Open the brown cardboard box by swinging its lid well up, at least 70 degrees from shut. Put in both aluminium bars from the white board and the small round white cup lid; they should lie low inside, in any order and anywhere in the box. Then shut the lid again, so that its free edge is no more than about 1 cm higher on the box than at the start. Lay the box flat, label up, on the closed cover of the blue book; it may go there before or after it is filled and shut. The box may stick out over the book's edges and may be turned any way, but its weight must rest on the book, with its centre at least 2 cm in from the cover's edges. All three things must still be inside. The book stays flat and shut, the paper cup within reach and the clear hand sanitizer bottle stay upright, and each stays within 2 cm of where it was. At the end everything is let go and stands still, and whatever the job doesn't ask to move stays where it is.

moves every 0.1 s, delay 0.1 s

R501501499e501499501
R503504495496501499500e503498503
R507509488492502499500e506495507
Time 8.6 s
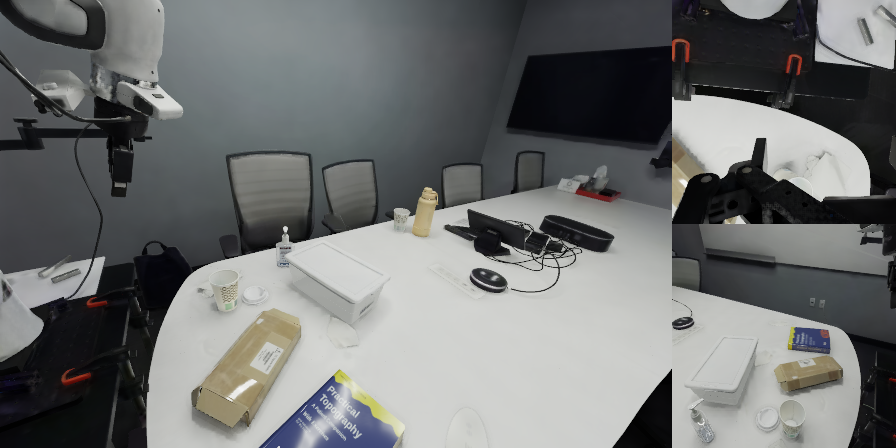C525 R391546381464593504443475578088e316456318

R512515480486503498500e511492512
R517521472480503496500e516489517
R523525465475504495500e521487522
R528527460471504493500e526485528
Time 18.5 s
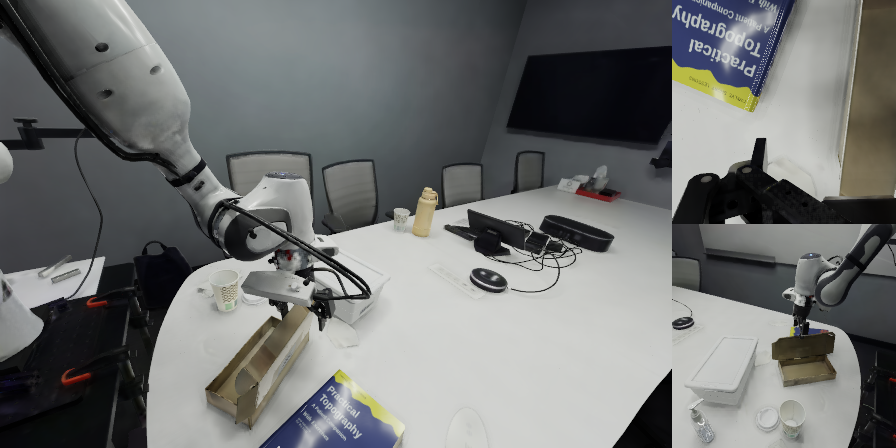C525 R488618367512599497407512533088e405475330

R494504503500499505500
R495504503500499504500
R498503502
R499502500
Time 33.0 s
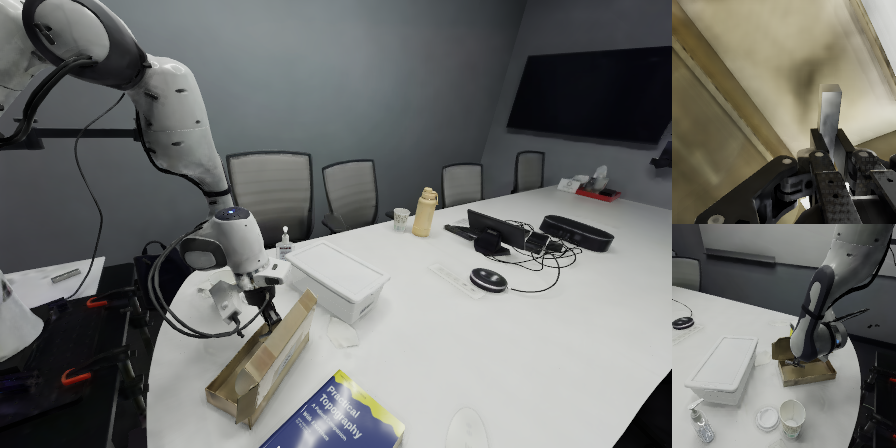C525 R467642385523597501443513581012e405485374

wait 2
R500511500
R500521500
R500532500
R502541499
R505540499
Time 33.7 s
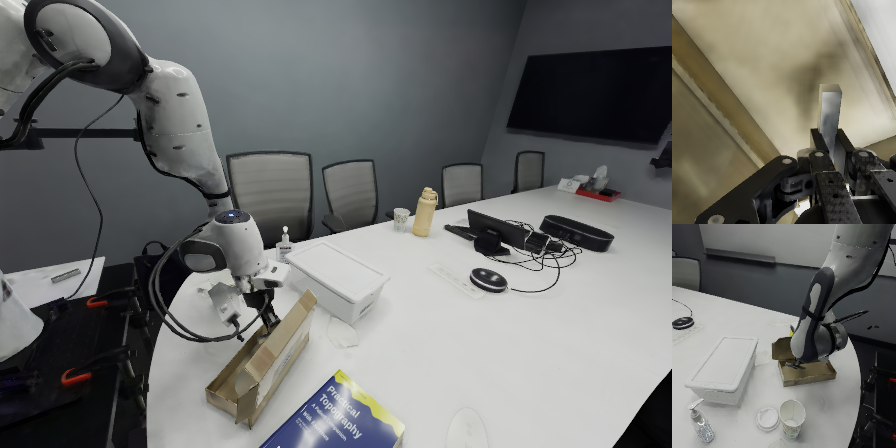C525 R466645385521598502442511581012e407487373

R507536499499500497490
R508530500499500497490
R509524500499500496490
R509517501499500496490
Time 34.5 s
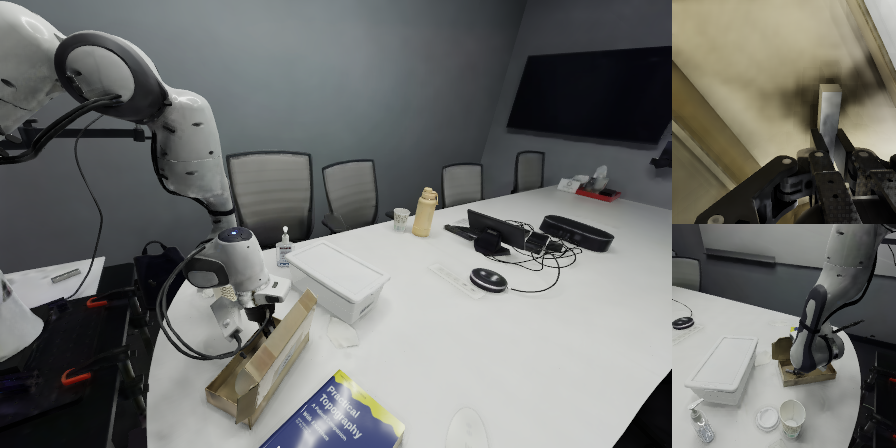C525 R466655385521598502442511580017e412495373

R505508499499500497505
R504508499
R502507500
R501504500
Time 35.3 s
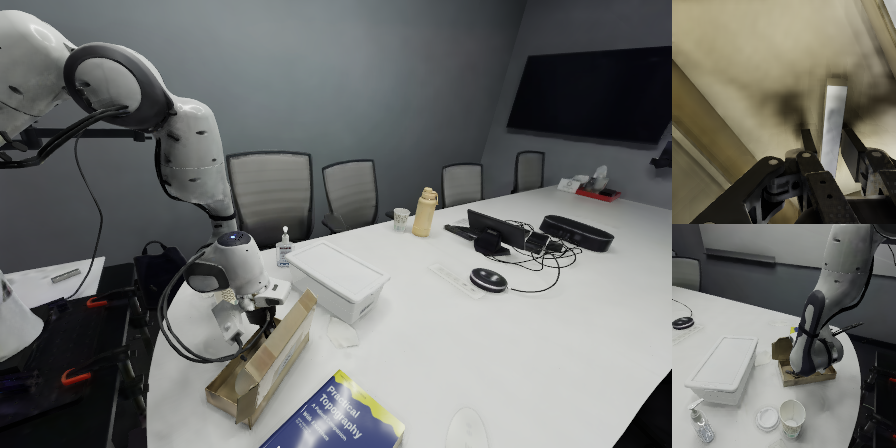C525 R467657385524597501442513580027e413498373

R499488500
R499476500
R499466500
R496457499499499502500
R481454498498497505500
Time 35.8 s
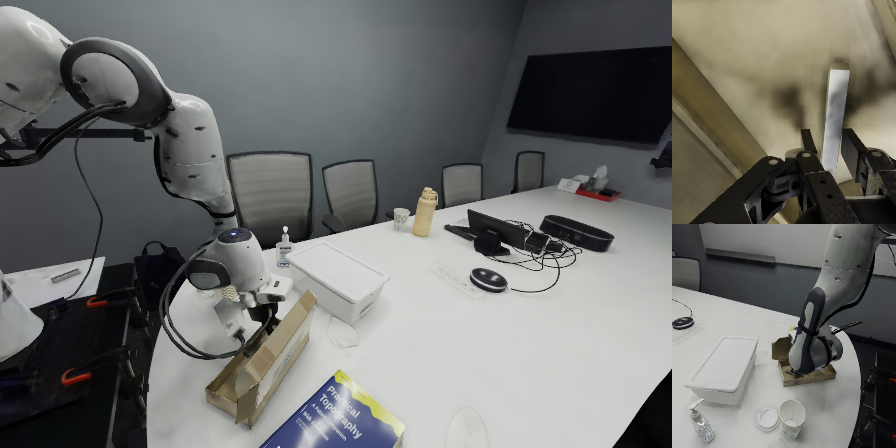C525 R469654386525597501442514580027e412496374

R466454499497495508500
R445452501497493511518
R429451503497491513518
R416449504498490515514e444434493
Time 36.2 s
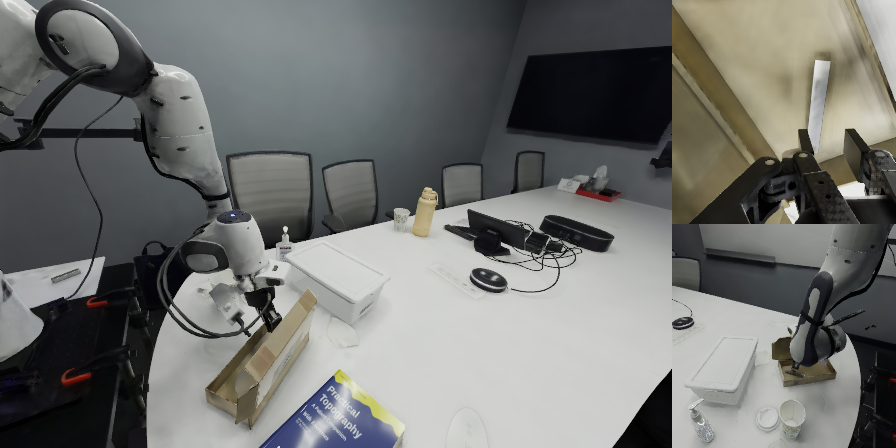C525 R464644387521598500437513576035e404485376

R408447503498490516505e439433486
R404447502498490516500
R403447500498491515500
R402448501498492514500
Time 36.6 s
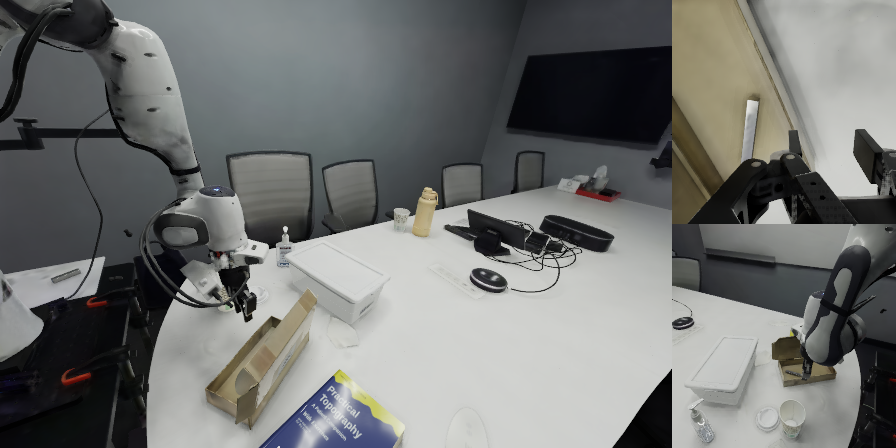C525 R442633391507600500427506568044e390471376

R402450502498493514500
R402451502497494513500
R403452502496495512500
R403453502495497511500
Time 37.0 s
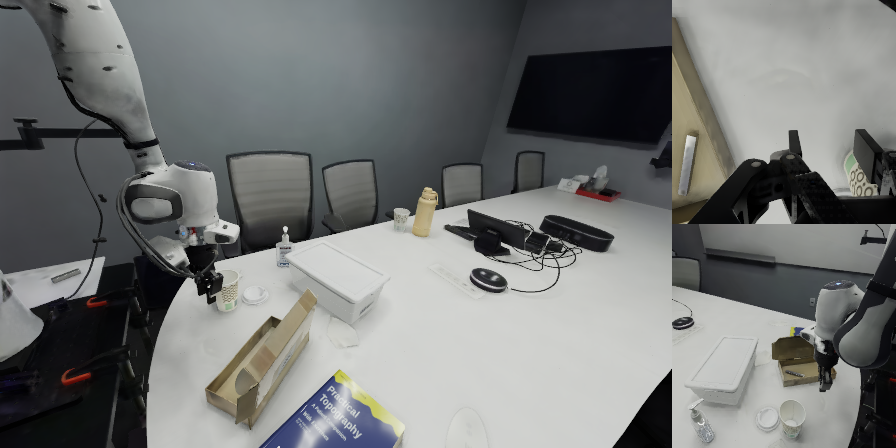C525 R418622394496600496421499561044e374458371

R403453502494498511500
R404454502493499509500
R406455501492500507500
R407457501491501504500
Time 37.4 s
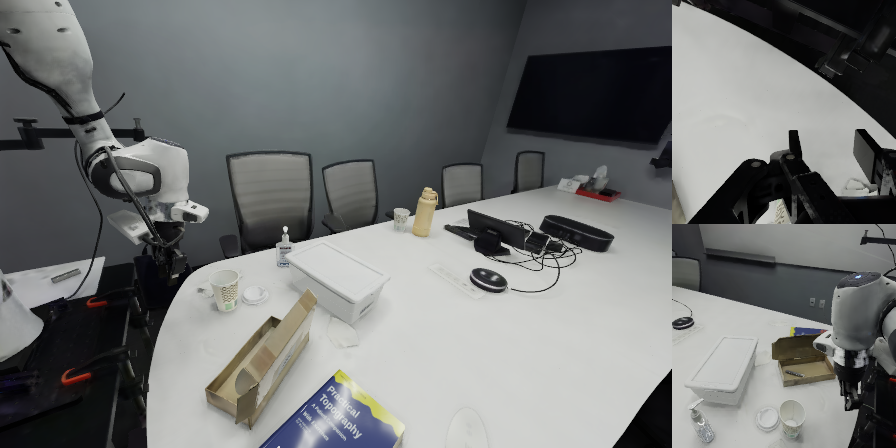C525 R392612397487598487419497558044e360450358

R407460501489502502500
R408465501490502499500e460494449
R409469501490502497500e465497457
R409476503495501495500
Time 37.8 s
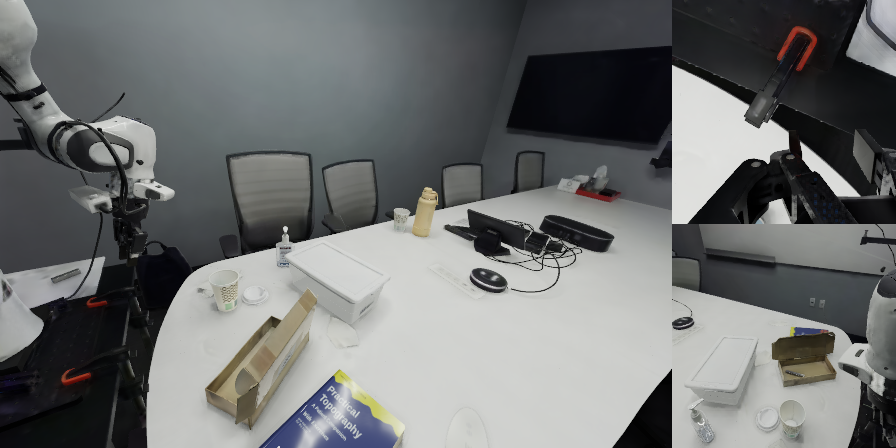C525 R366602401486596477418502558044e349447346

R409482504498500494500
R411492504504498493500
R414499503507496492500
R428509502509495493500
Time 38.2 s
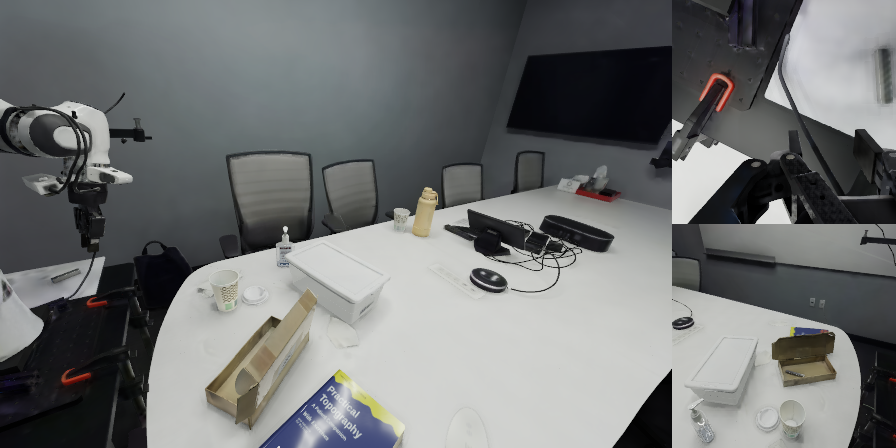C525 R340598406494597476417509555044e342447341

R441516501510495494500
R463520497507496497500
R478523494503498500500
R491517493
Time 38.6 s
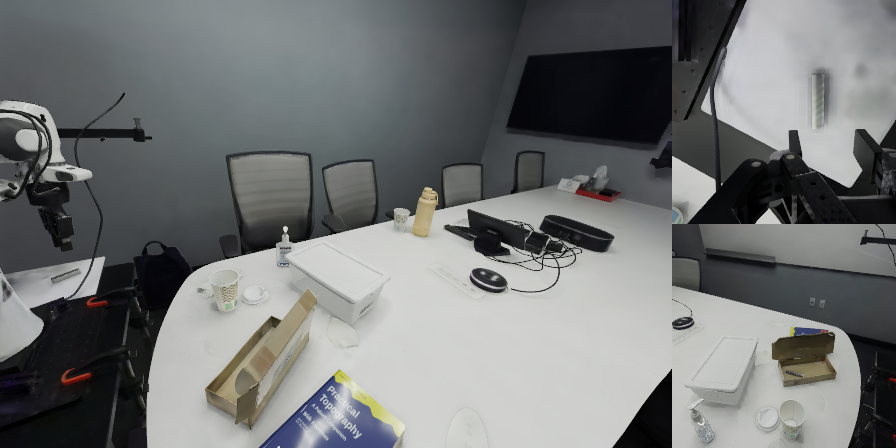C525 R322601408502599487413509549044e338447342

R498512493
R500506494
R501502495
R501501496
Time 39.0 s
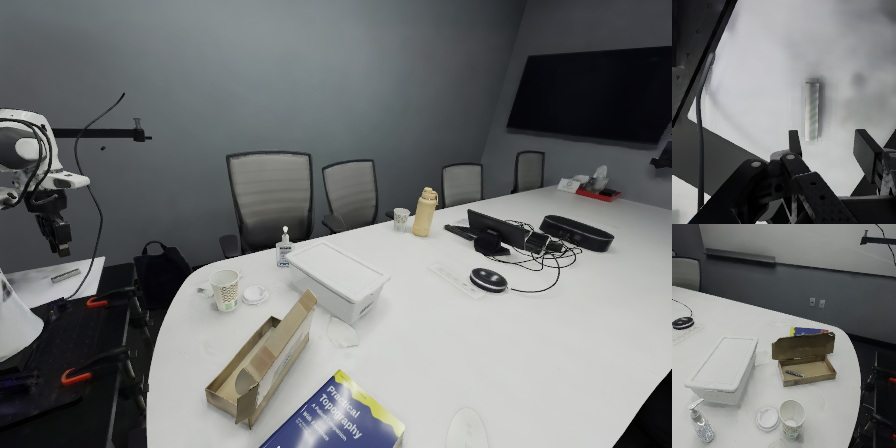C525 R320605407502599487413508548044e338447347

R501500496
R501500496
R501500496
R501500496
R501500497
R501499498
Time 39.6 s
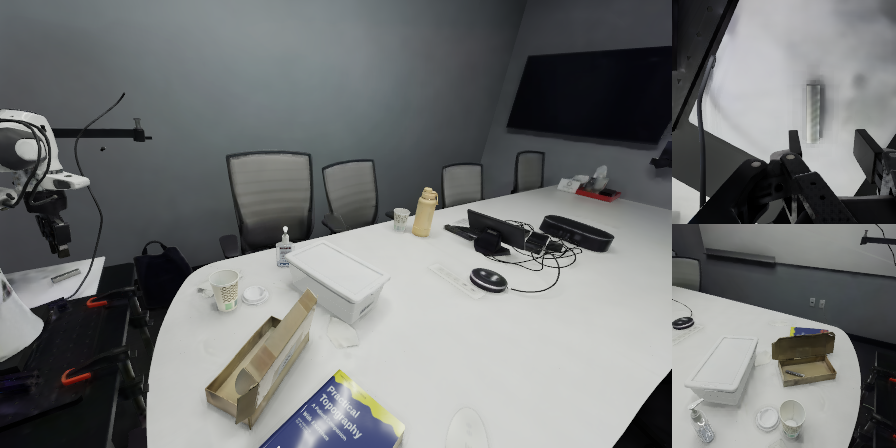C525 R321605407501599486413508550044e338447347

hold
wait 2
R500510498
R500522496
R500534495
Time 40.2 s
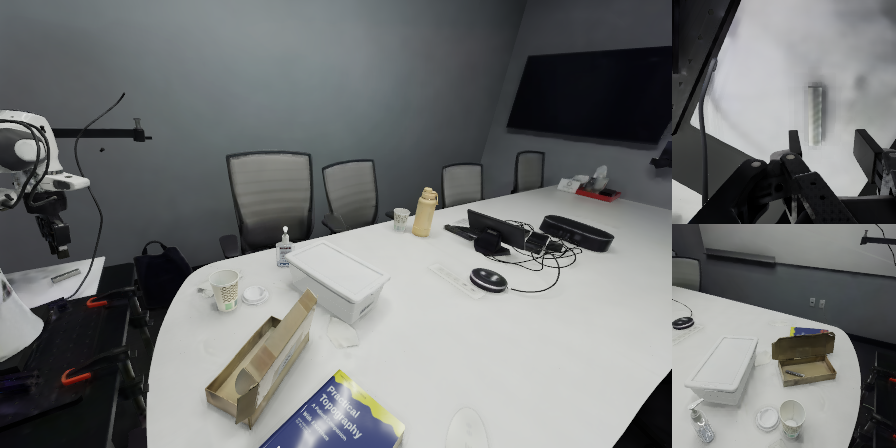C525 R321605406501599486414508550044e338448349

R499543494
R498541495
R497536497
R497528499
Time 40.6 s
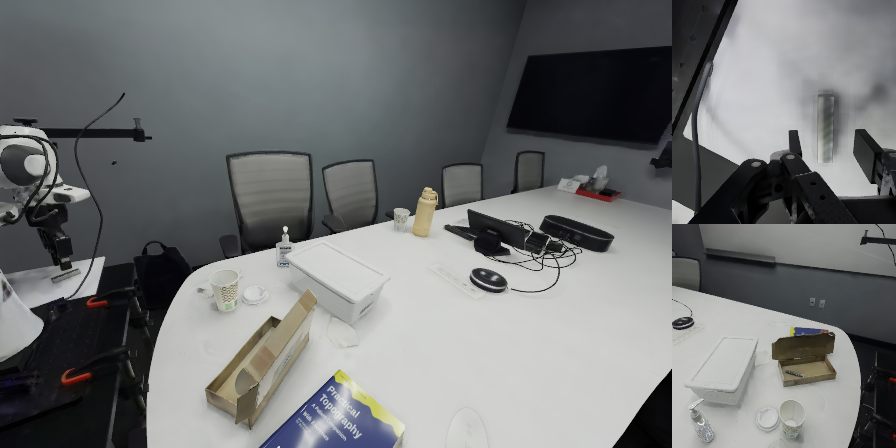C525 R322614404503599488414509550044e339449360

R497522502
R496515505
R495511506
R494507506
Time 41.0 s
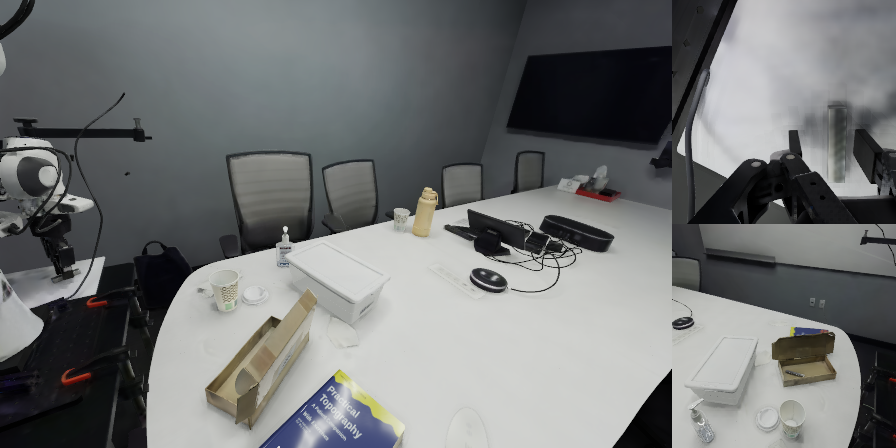C525 R322619403502599486414509550044e340452369

R494506505
R494505505500499500460
R495505504500499500460
R496505504500499500460
